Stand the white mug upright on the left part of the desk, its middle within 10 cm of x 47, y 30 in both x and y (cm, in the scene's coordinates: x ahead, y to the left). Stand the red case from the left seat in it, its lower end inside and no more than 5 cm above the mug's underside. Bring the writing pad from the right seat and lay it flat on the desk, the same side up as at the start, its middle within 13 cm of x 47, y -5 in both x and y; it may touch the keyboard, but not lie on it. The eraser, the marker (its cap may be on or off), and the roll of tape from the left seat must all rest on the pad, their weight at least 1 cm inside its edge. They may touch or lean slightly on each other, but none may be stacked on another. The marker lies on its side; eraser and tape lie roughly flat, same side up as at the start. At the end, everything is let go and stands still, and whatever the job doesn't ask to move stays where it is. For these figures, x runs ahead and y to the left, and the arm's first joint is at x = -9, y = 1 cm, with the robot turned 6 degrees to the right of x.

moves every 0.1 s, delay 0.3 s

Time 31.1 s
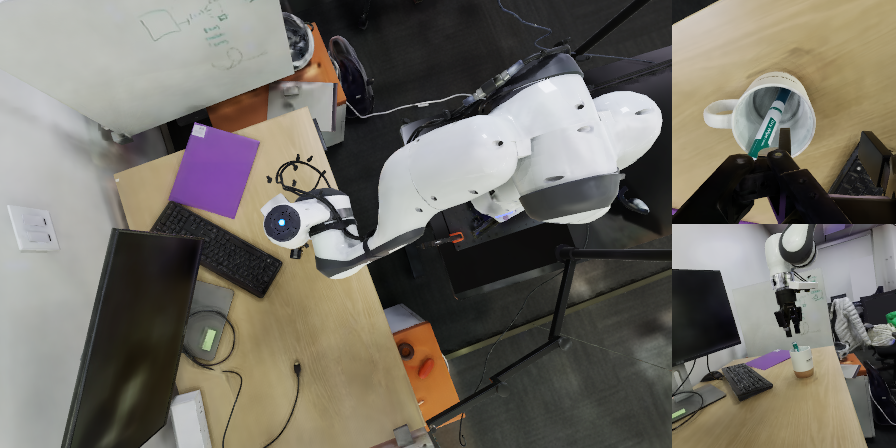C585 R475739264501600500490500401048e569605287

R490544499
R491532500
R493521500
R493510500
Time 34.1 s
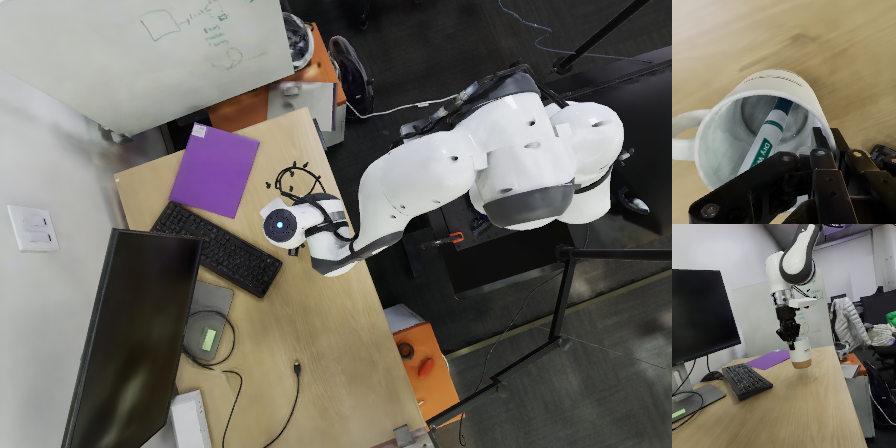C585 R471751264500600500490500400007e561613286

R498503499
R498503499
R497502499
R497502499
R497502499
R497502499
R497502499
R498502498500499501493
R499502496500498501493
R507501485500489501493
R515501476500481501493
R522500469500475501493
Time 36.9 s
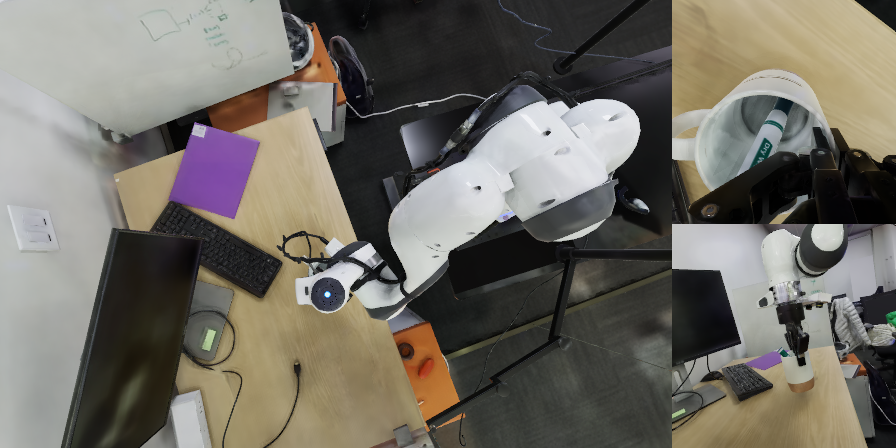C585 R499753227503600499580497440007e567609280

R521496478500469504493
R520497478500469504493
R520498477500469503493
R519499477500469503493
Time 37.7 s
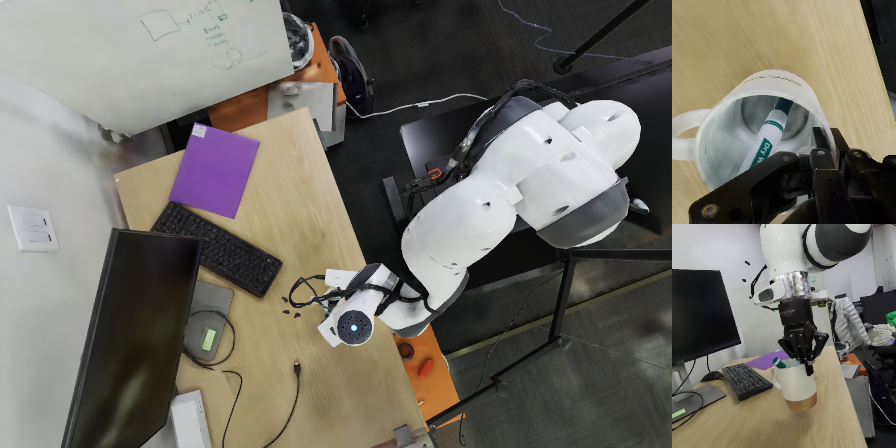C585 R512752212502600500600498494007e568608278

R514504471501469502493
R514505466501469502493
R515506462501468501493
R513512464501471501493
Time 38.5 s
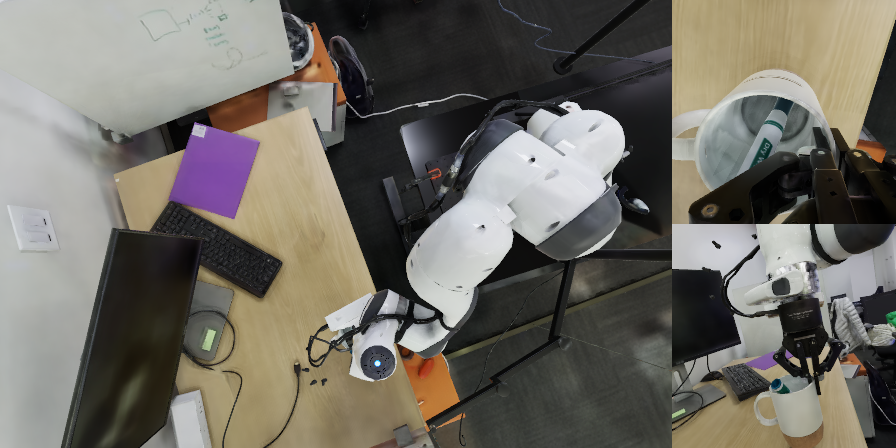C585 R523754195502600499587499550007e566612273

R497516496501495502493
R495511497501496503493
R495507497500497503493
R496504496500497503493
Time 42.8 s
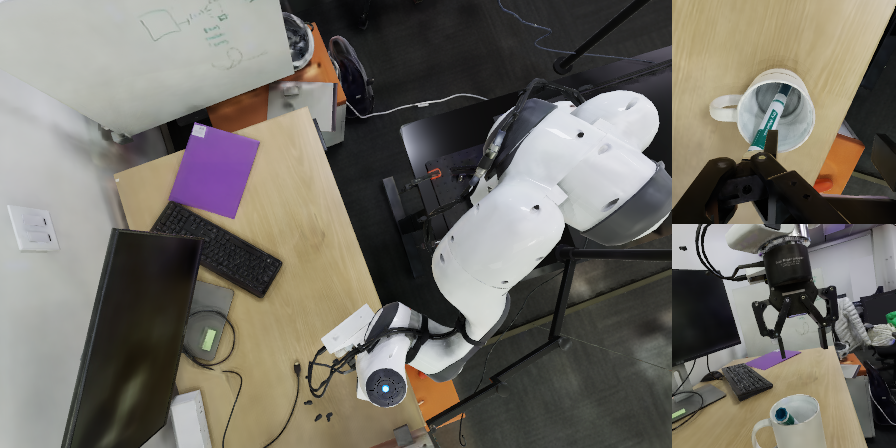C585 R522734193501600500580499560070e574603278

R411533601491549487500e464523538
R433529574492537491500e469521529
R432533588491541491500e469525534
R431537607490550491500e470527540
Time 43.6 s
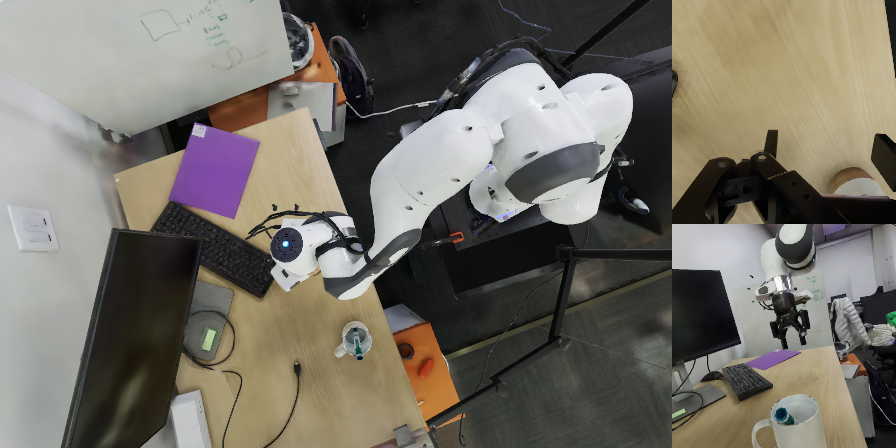C585 R487745244515597482598483489070e563609295

R466537639493548497500e486528548
R478540658494554498500e490530553
R484532620496541499500e492525538
R497535641496545499500e496527545
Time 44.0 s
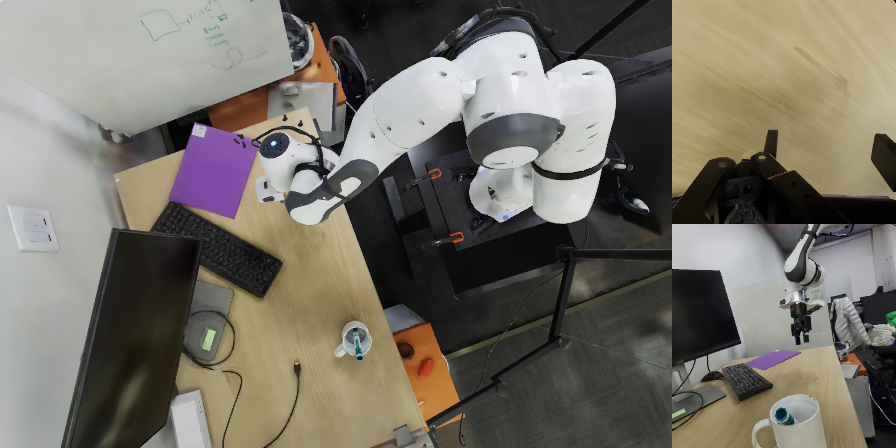C585 R474753284508594468580475446070e560615309

R510535650497548500500e500529547
R508528612499536500500e499523534
R521529623500537500500e502525538
R529528621500537500500e505524537
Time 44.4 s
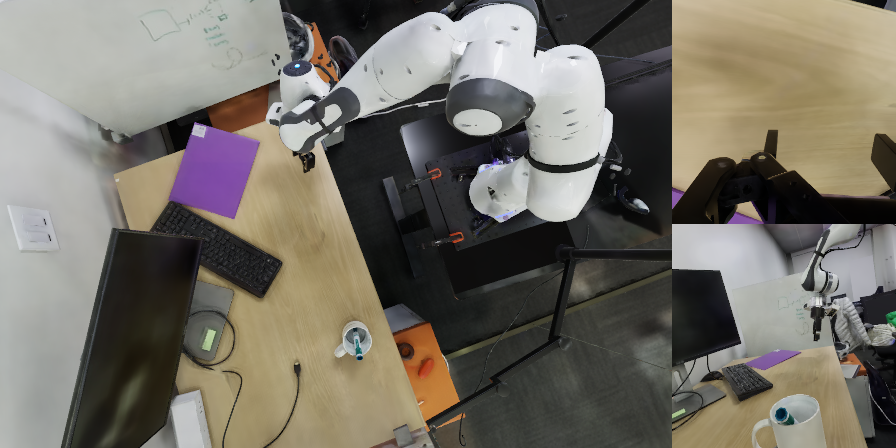C585 R472760327492592462545469416070e560620324

R536527621501538501500e506524535
R538525607501532500500e506522531
R528520575502522500500e503519522
R512516540502512500500e499514511
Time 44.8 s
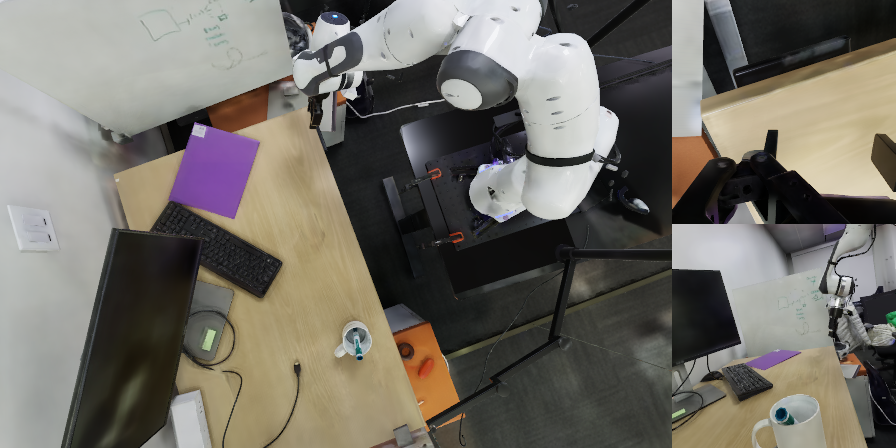C585 R480766366476591466508467406070e562625335

R499512514502505499500
R493510502
R493509500
R495509502
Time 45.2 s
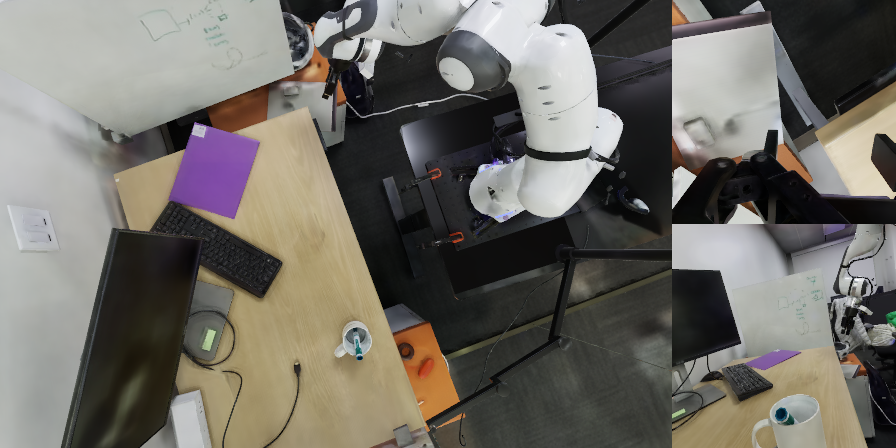C585 R491770389468591472486467407070e565628343

R497509503502501499500
R498509504
R499507503
R500504503
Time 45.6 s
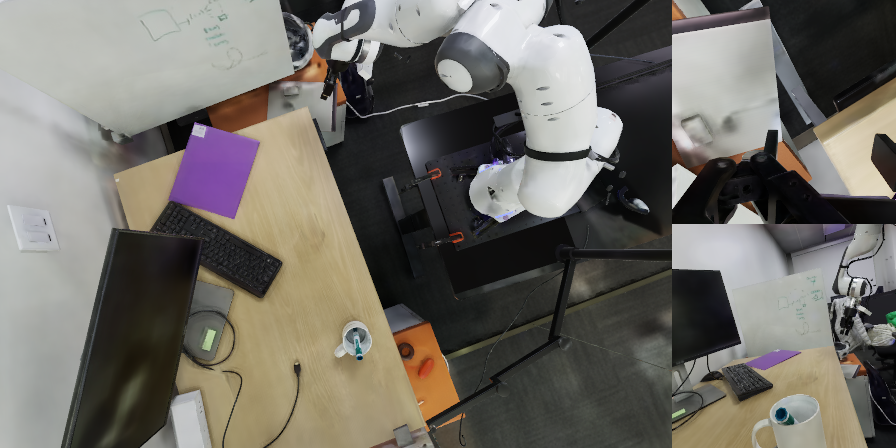C585 R489770389468591472487467407070e565629343

hold
hold
R500498500
R500498499
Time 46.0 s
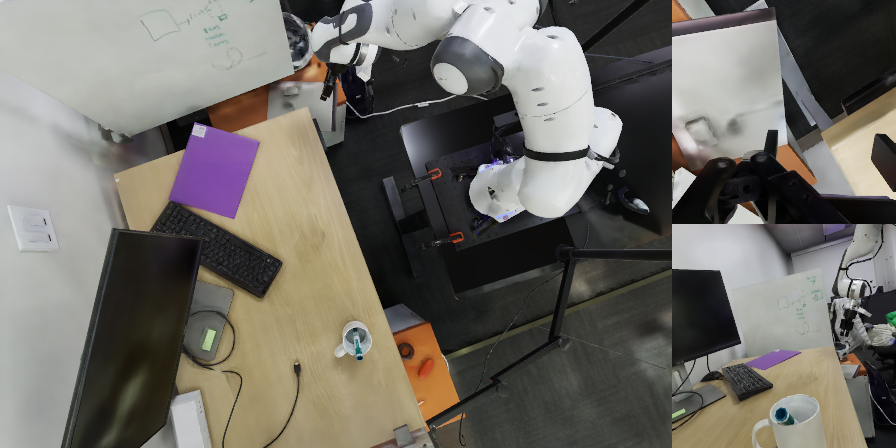C585 R489772390469591474486468406070e564630343

R501499499
R501499498
R501499498
R501499499
R501499499
R501499499
R502501498499501500500e500499500
R504507497497504500500e500503502
R507516496493508501500e499509506
R511527494490513501500e499516511
R515538493486517502500e499525516
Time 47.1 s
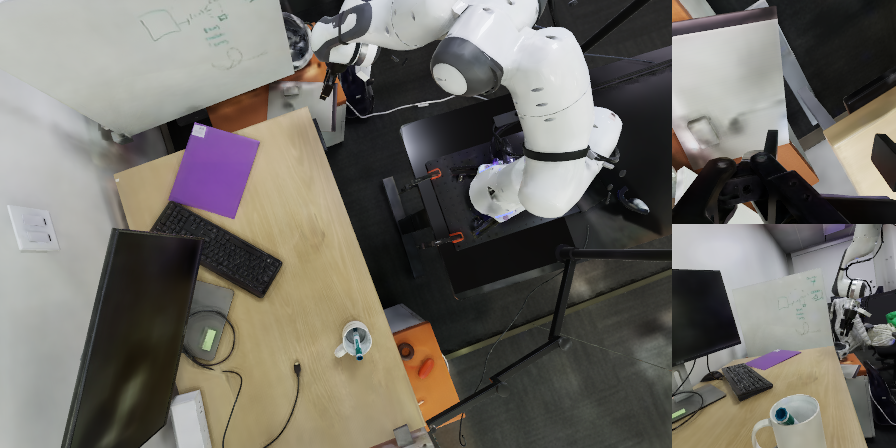C585 R489772390468591474485468406070e563631343

R517546492482521504500e500532521
R517550493480524506500e502538525
R515553496479527508500e504543527
R512554500479528510500e506548528
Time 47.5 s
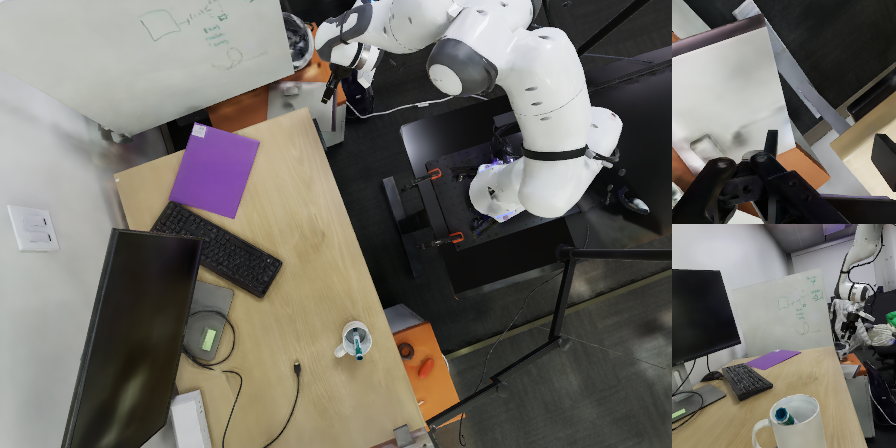C585 R492779388463589471472460413070e563635344

R510554503480530512500e508551529
R509554506481532513500e510553528
R510553509483532513500e512553526
R510550512486532512500e514552524
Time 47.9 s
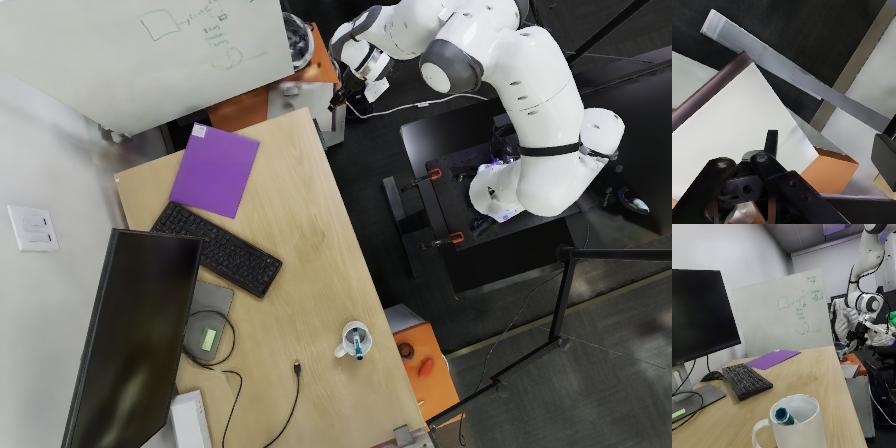C585 R498794386450580468450443435070e563645350

R510547515488531512500e516550521
R510542516490529512500e516546518
R509537517492527511500e516542516
R509531516494523510500e516536513
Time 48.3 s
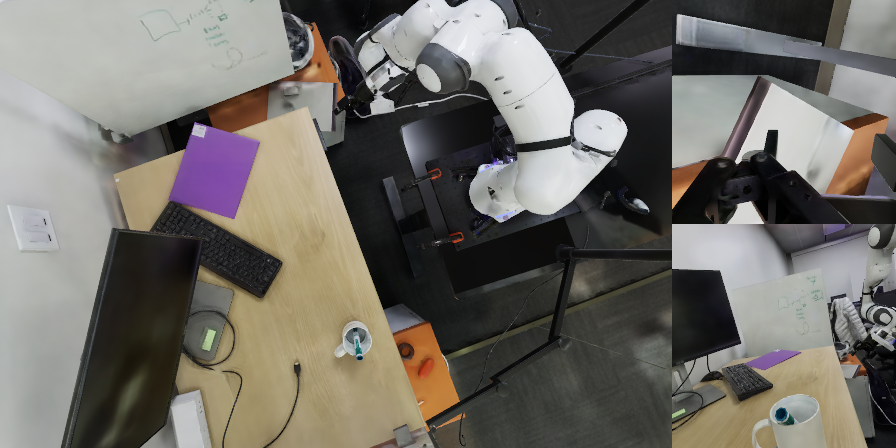C585 R504810388433570476438429466070e565658356

R507524514497518508500e514529511
R502515511499512507500e512521509
R497507508500506506500e509513507
R494501506501503505500
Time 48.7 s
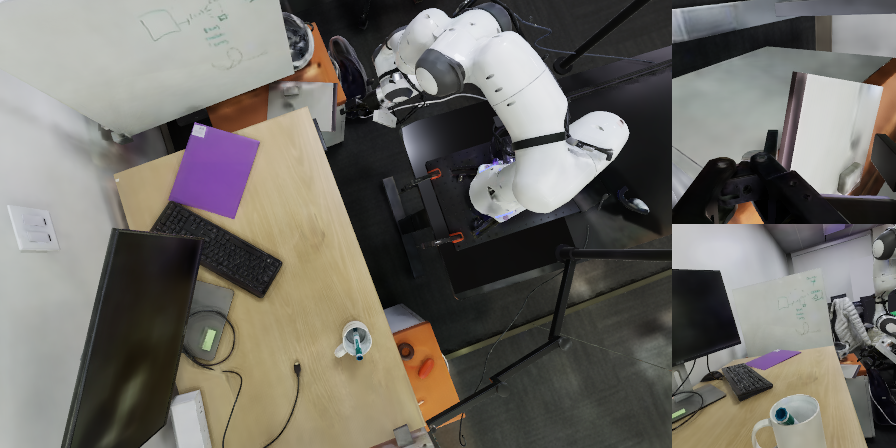C585 R510822391424564490436423491070e568669360

R493498504501501505500
R494498503501501504500
R495498502501500504500
R496499501501500504500
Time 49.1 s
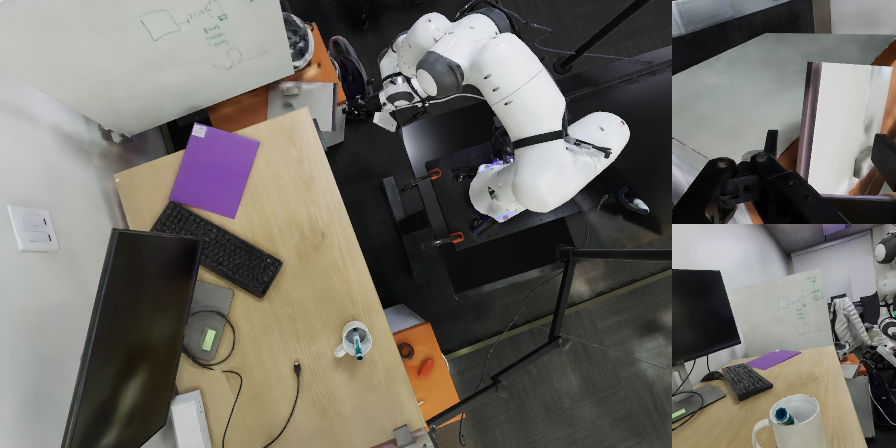C585 R511825393422563495437422497070e570672361

R497499501501500504500
hold
hold
hold
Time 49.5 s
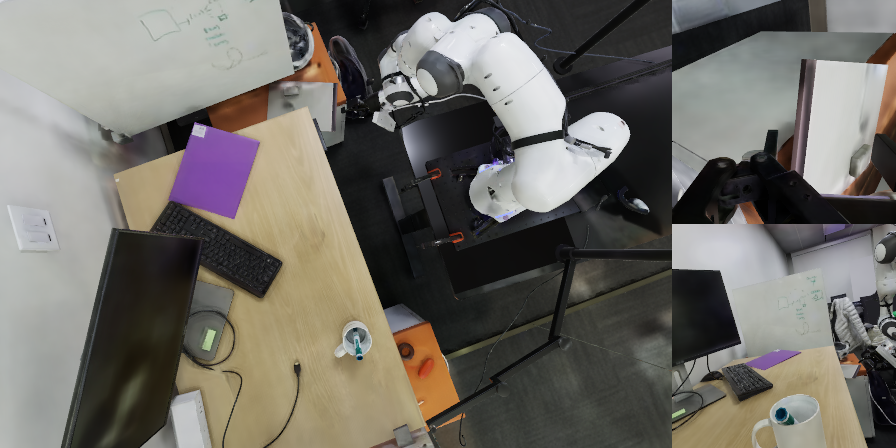C585 R510824393421561495439421497070e570672361

hold
hold
hold
hold
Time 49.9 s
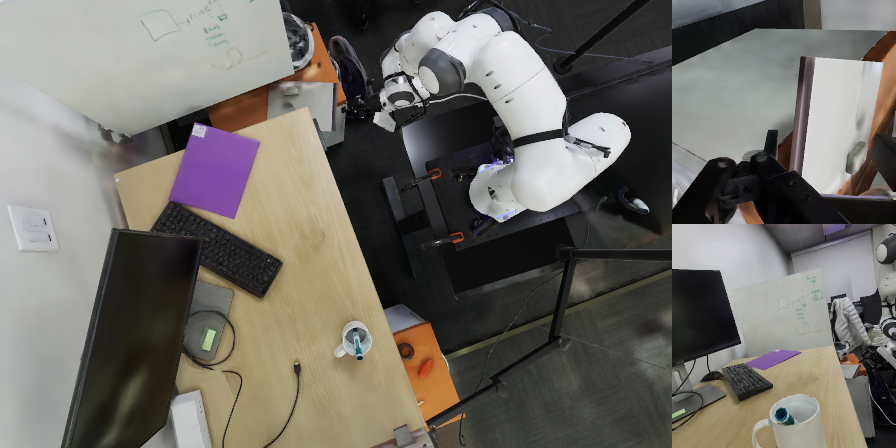C585 R510824394420559496441420497070e571673362

hold
hold
R492508498500502501488
R484516497500505504488
R473525495500507508490
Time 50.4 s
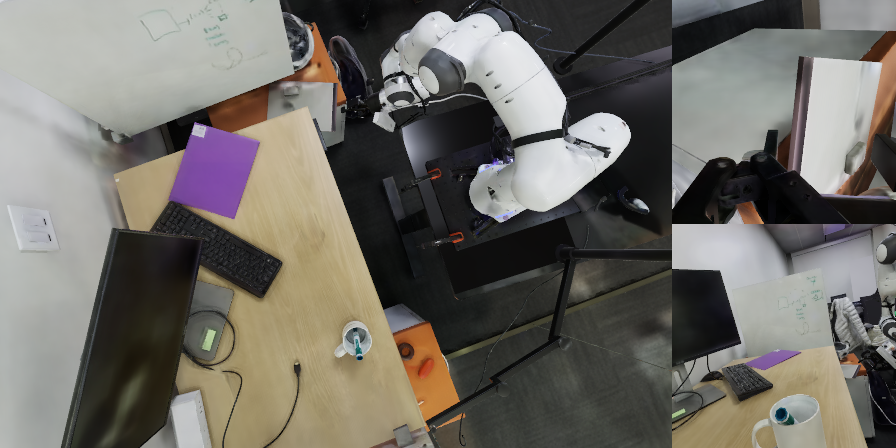C585 R509824394419559496441419496070e571674362

R466532494500509510500
R463537495500510512500
R464534498501510512500
R465530500501509512500
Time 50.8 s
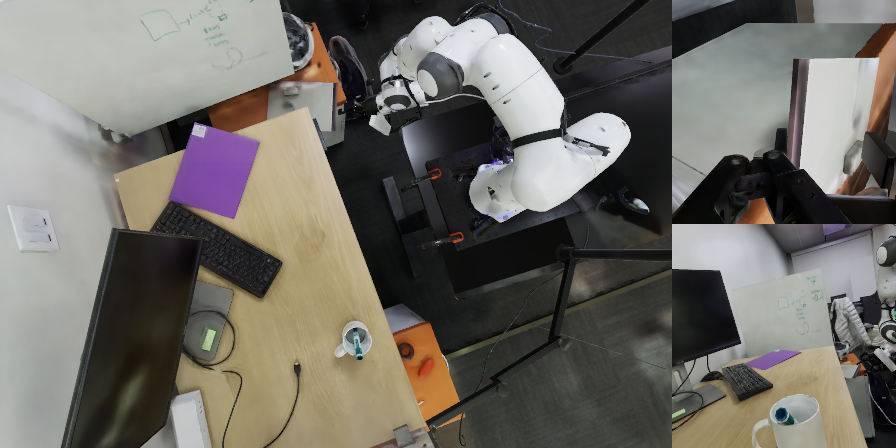C585 R505827393417556500444417499058e571678361

R474522503501507509500
R481515505501505506500
R489508506501503504500
R493504506501502502500
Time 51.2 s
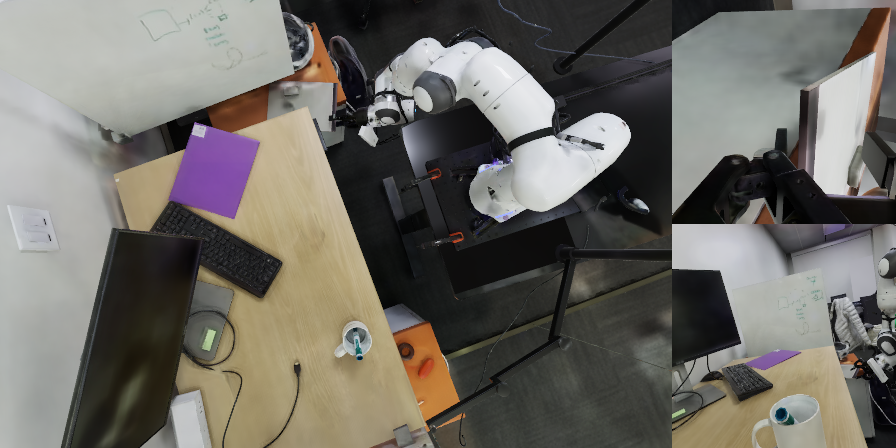C585 R495835390412546507454411504058e572691358

R495502505
R496501503
R497502501
R498502500e495504494
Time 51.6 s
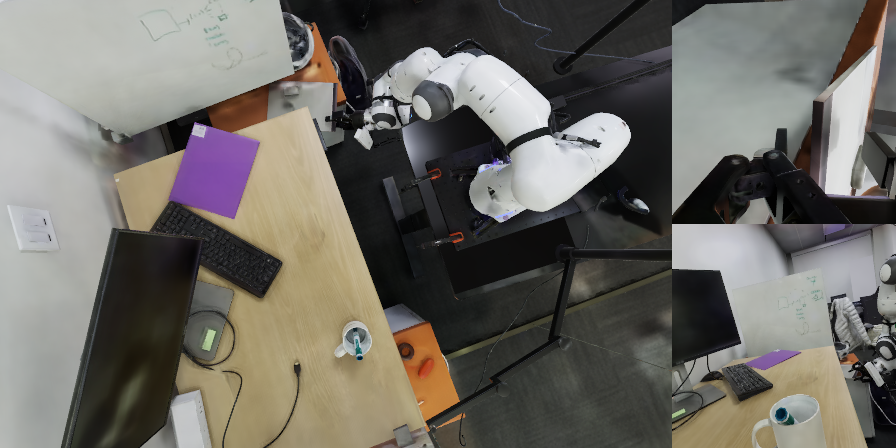C585 R491838391410543510457410505058e573698356

R498503499500501501460e495504493
R498503498500500501460
R498503497500500501460
R499502499500500500460
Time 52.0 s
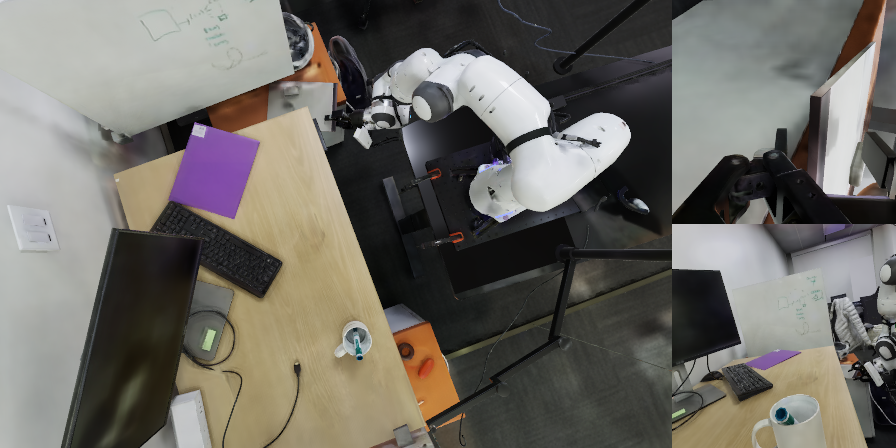C585 R491838392410542511458409505057e573698356

R500500501499500500465
R500499502499500500476
R503492502500500503476
R504484501500500506477
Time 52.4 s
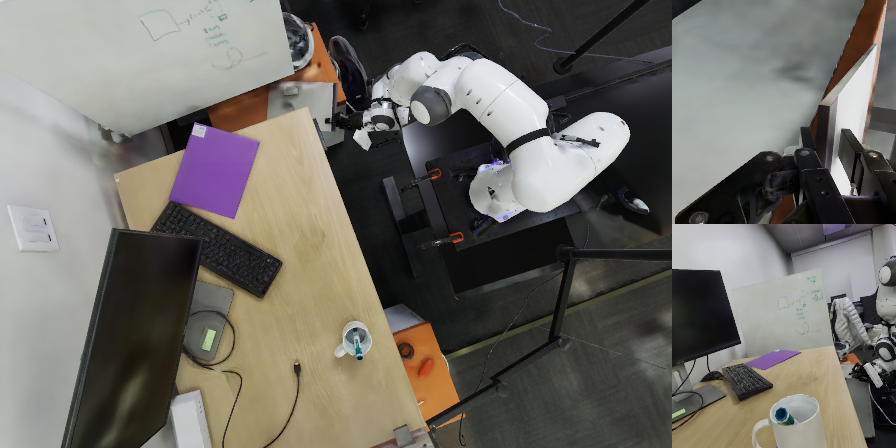C585 R490838391410542512459409504024e572699354

R507473500500500511490
R511465498500500513479
R514459498501500515481
R516456498501500515484
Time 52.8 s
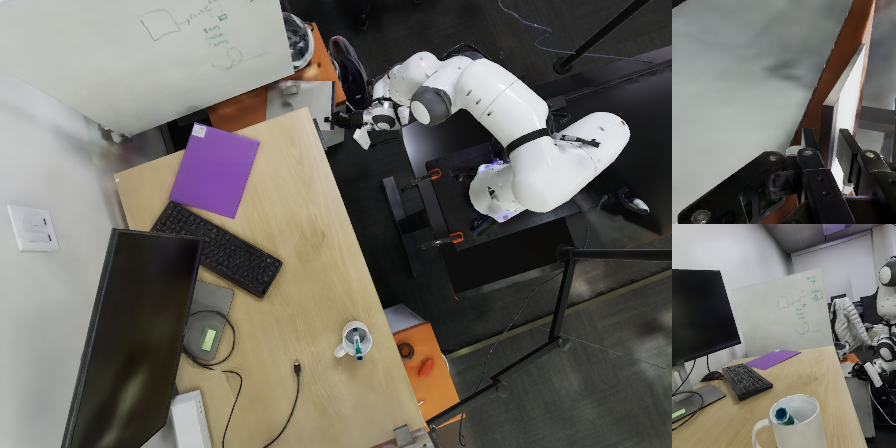C585 R489836392408537512463407503020e572699355

R515466497500500509488
R513478496499500504491
R508484494499499502493
R503485493500498501493
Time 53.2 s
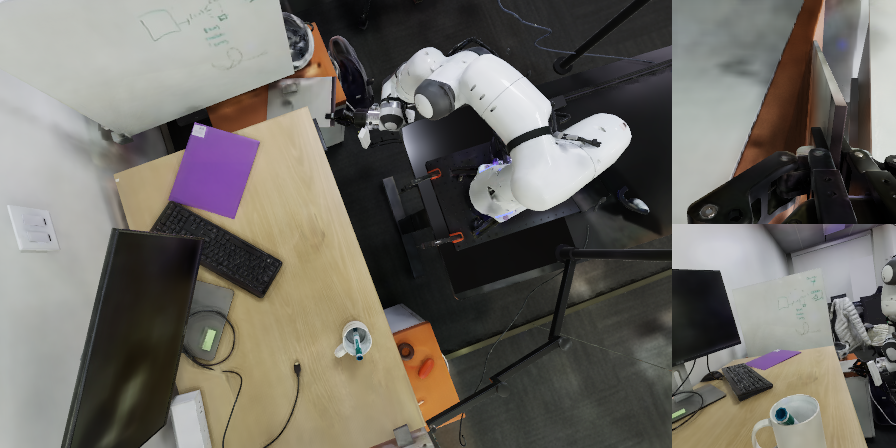C585 R490826392403521513479402501008e575698357

R501486494500498501493
R501486494
R501487495
R501490496
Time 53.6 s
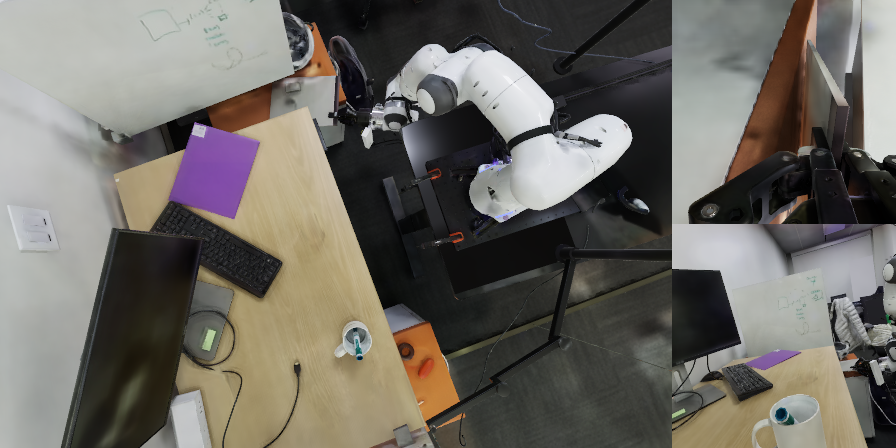C585 R493825392403520514480402502007e576696359

R502494497
R502498498
hold
R500502500
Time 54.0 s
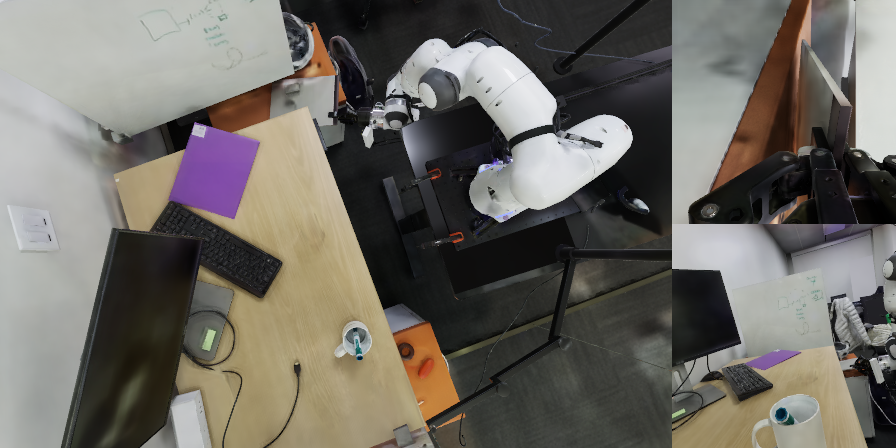C585 R493822391403519512481402502007e577693361

R499502501
R499502501
R499502501
R499502501
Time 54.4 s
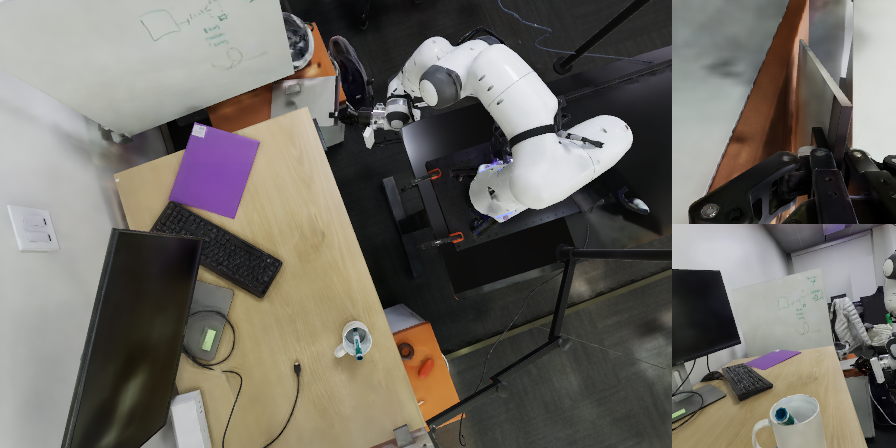C585 R493821391403519512481402502007e577692362

R499502501
R499502501
R499502501
R499502501
R500502502
R513496507500500501493
R526491512500499502493
R538486516
R546482518498499503493
R549478518497499503493
R548476517496498503493
R546473516496498503493
R544472515496497503493
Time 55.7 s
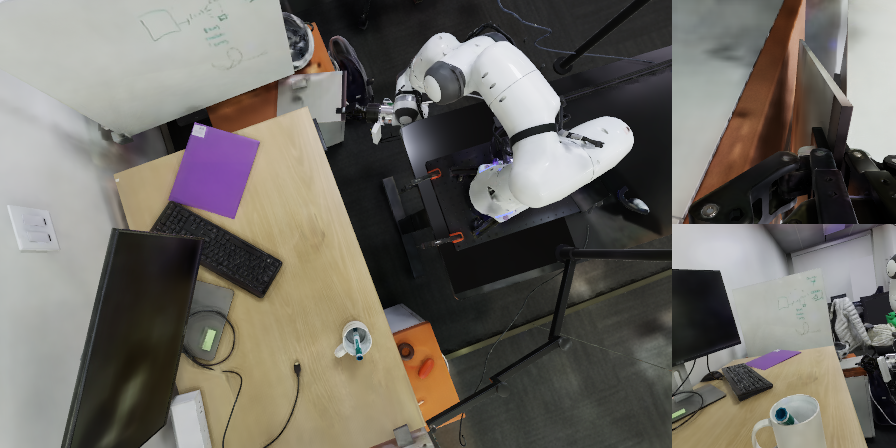C585 R503820396402517512483401500007e581692364

R543471515496498503493
R543469514496497503493
R543467514497497504493
R542466514497497504493
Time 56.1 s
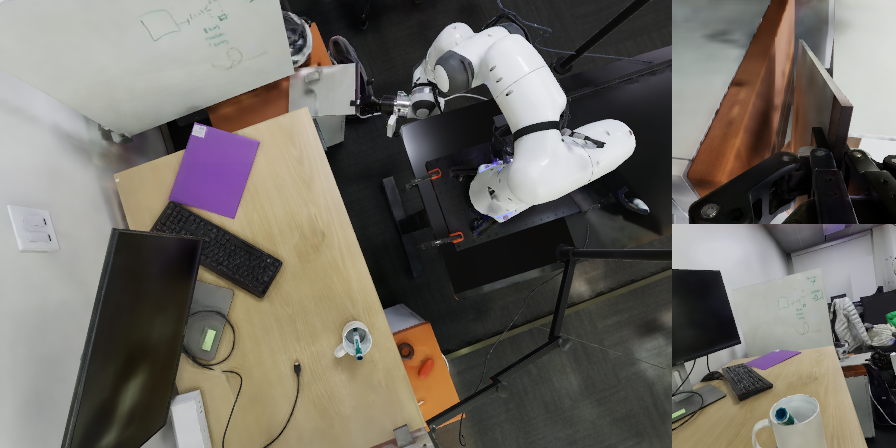C585 R516815401401513510487401500007e587689368

R546458516497495506493
R550452517497494507493
R549441514496490509493
R546433511496487510493
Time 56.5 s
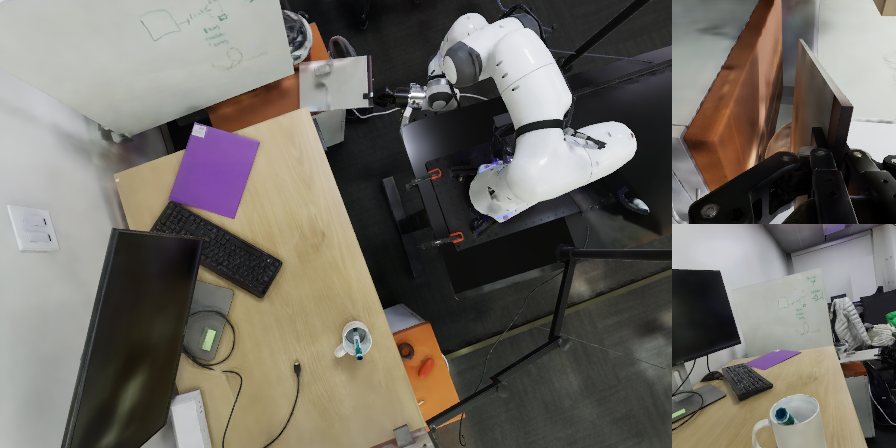C585 R529809406401510506490400500007e593686372

R531431499496481509493
R516432488496477507493
R497442477496475504493e495468502
R484451469497474502493e485470499
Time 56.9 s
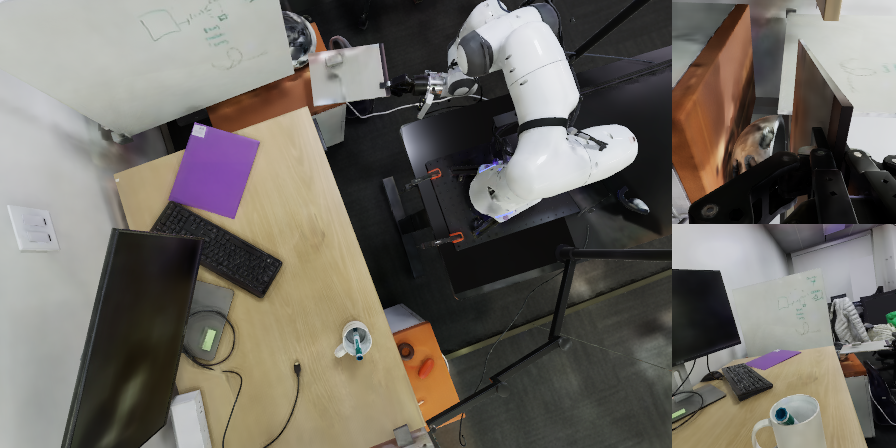C585 R543795409400500495500400500007e600681375

R476461465497475500493
R472467462498476499493
R471473461498478498493
R471475461498478498493
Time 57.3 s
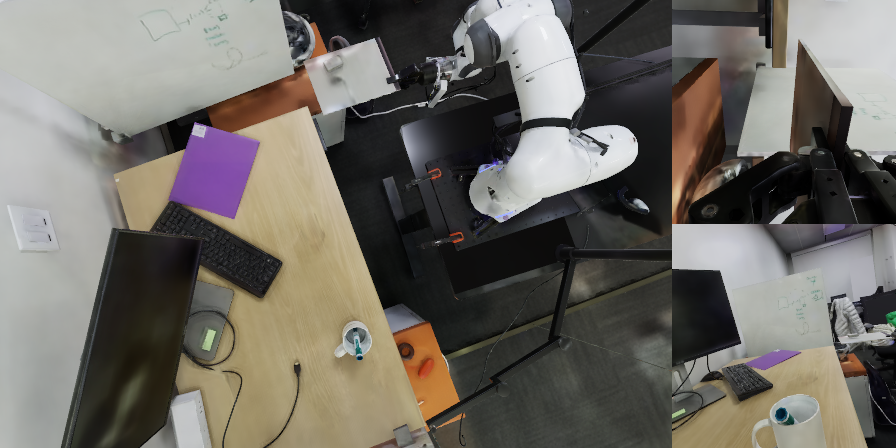C585 R545779403404494472506400502007e600674376

R472477461498480498493
R473478462498480498493
R474479463499481497493
R474480462499481497493
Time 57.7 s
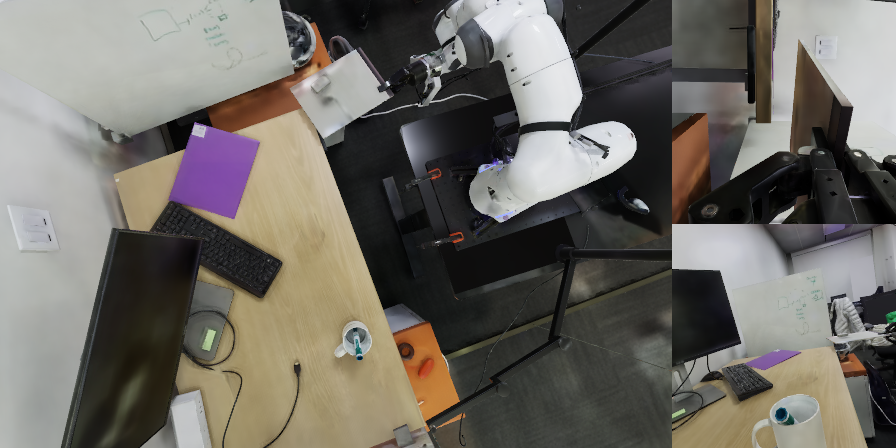C585 R536773391413493451506400503007e593670374

R473480462499482498493
R473481462499482498493
R473482461499483498493
R474484460499483498493
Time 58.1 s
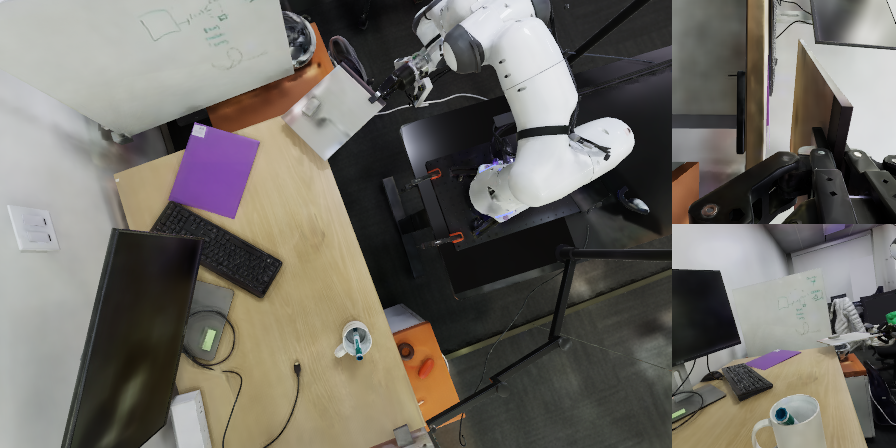C585 R528769379424494436505400504007e585668371

R474485460499484498493
R475487459499484498493
R476489459500484497493
R477490459500485497493
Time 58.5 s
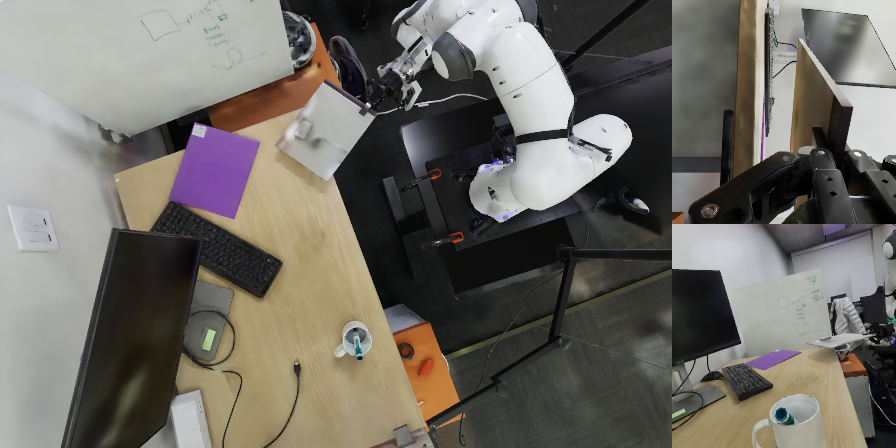C585 R520767366436494424505400504007e577666366

R478493458501485497493
R479495457501486497493
R480497457502486497493
R482501456502488497493
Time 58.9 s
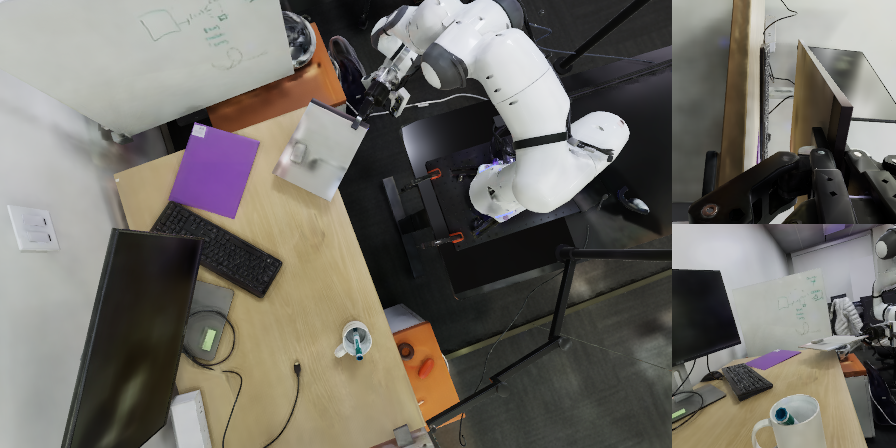C585 R514765353448493415505400505007e570665361

R484504456502488497493
R486506456503489497493
R491510455503491497493
R495514454503492497493
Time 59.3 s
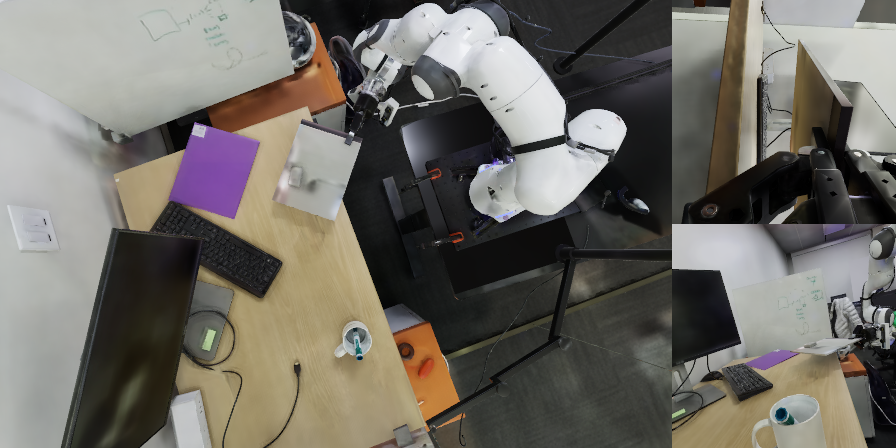C585 R508765339460493408504400506007e564665356

R499516454502493498493
R503520454502494498493
R506523455502496499493
R508525457502496499493
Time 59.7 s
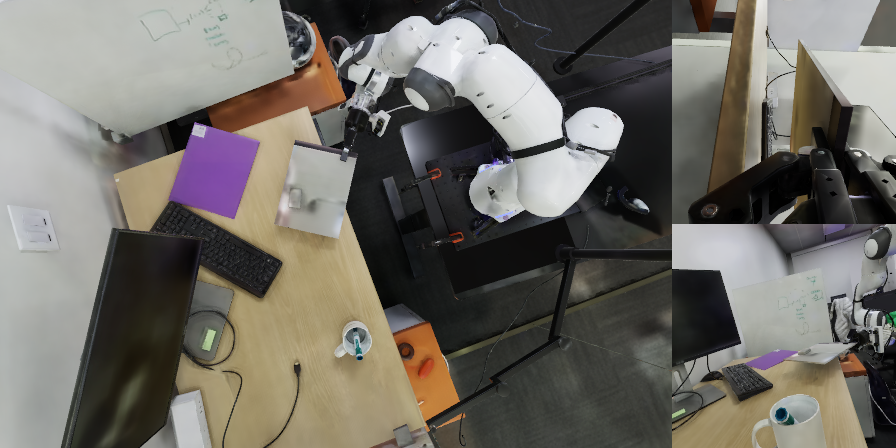C585 R505768326470494405502400505007e559665351

R508524461502497500493
R508524466503498500493
R506520473503499500493
R504517479
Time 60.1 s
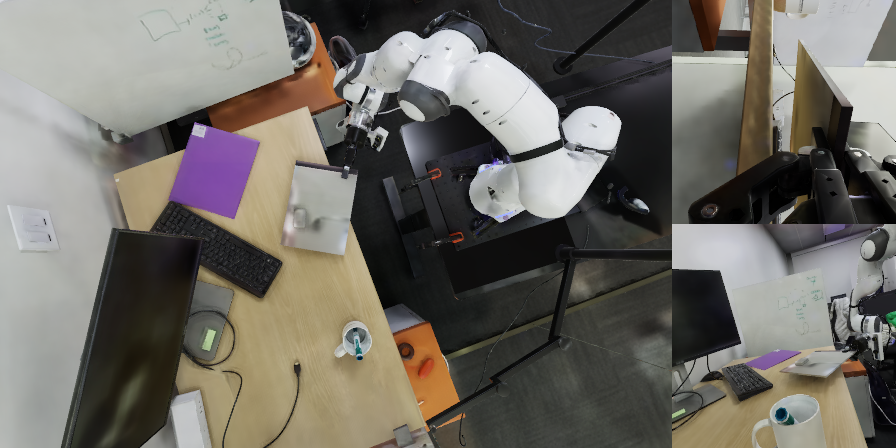C585 R507774313475494403501400506007e556668347

R501512486
R499509490
R498506494
R497505496
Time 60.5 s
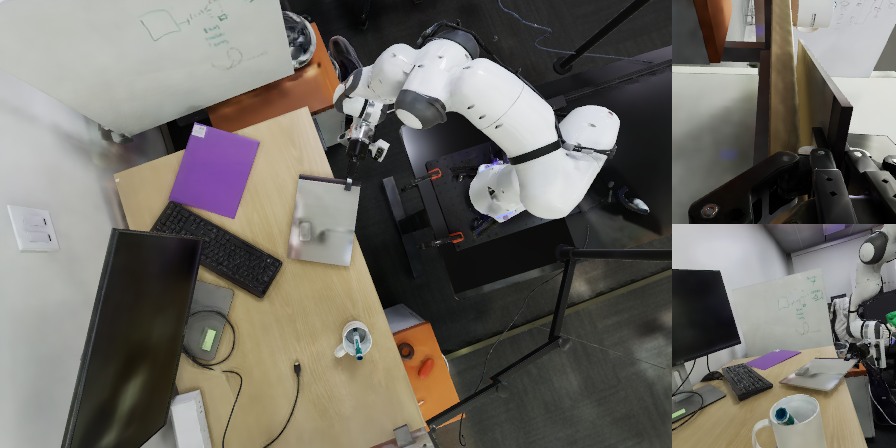C585 R510780304477495403501400505007e554671344

R497505496
R497505496
R497505496502501499538
R497505496502501499538
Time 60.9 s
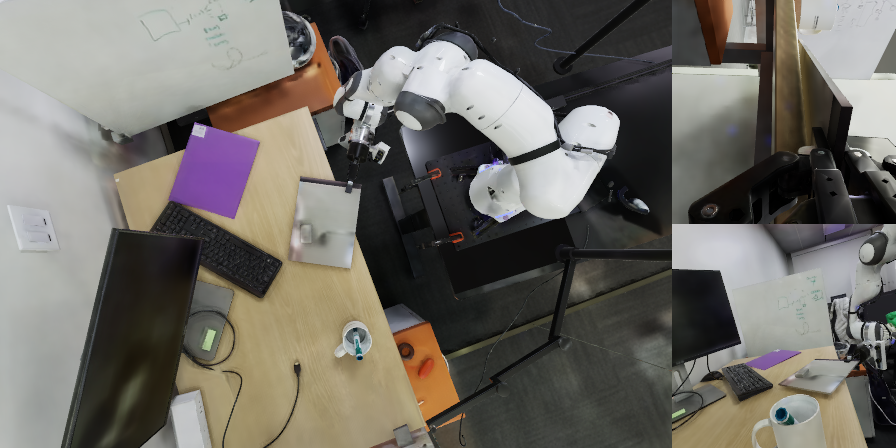C585 R510781303477495403502400505007e554672344

R497505496502501499536
R497505497503501499526
R498505503503502499516
R498503509502501499507
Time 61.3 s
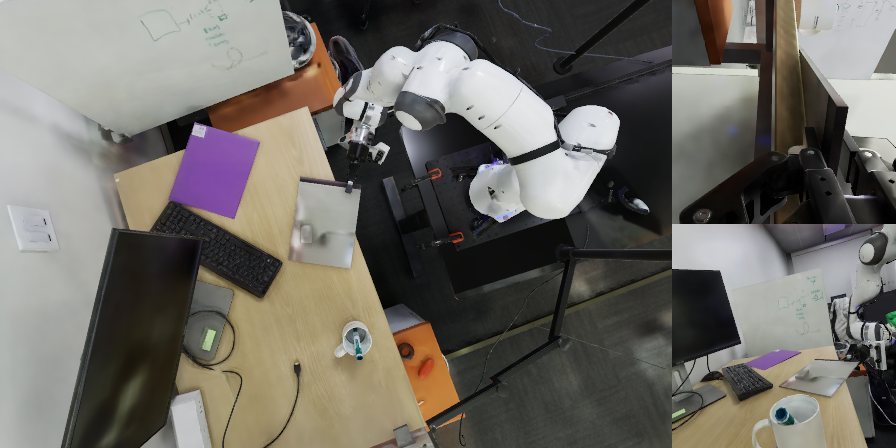C585 R510781303477494403502400505024e554672344

R499500525
R498499540
R497497551
R496479547505500499500
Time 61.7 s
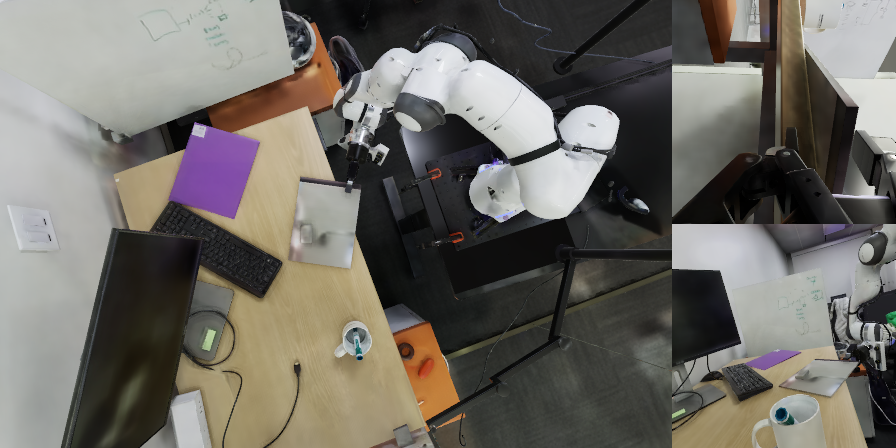C585 R510782302477496403502400504045e554672343

R497463537509498498500
R497443522516497497500
R496427509522495496500
R498418500527495495500
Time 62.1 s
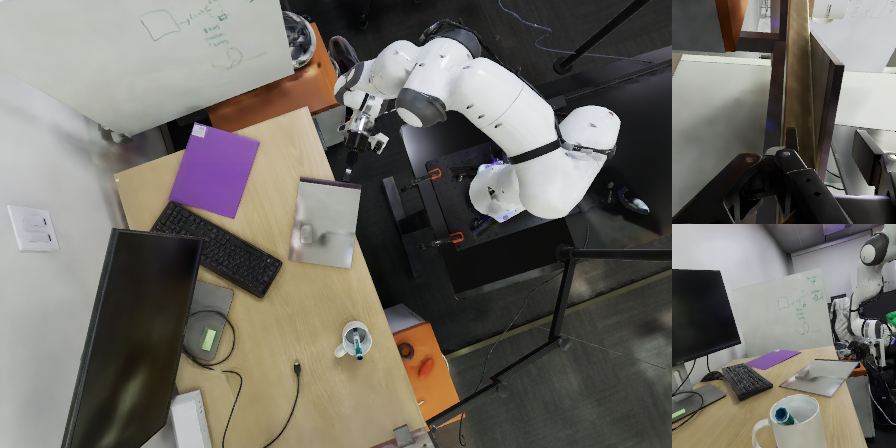C585 R508782314474501403503400498045e555669345

R500413494529496495500e519365447
R504412491530497496500e534368443
R509413491529499496500
R512415493529501497500
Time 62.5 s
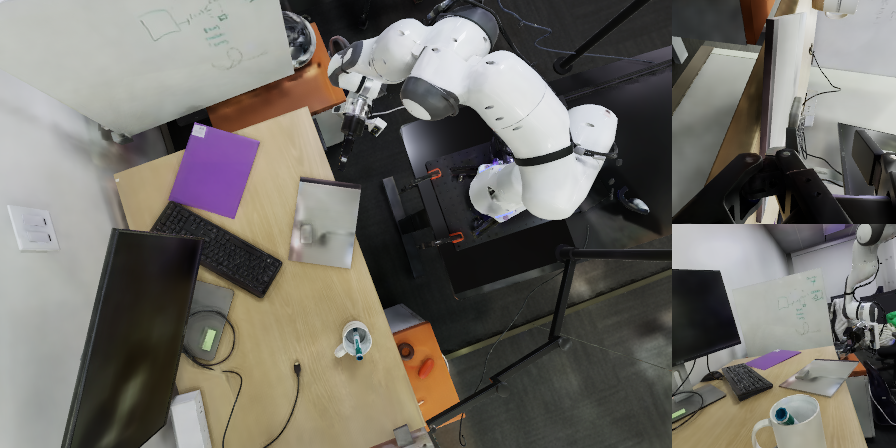C585 R503766320476519405504402479045e555647339

R512416495529502498500
R513439496521502498500
R514460497512501498500
R514482500506501498500
